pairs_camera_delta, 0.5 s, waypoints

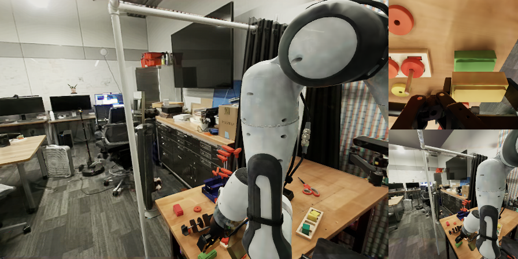R 58 392 647, -22 82 53, -79 17 -59, 63. Camera 606, -2 -97 -24

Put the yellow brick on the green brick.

position x=+0 y=-1 z=-2 rotation rx=+0.1 ry=+0.0 rz=-0.1 grip=-40
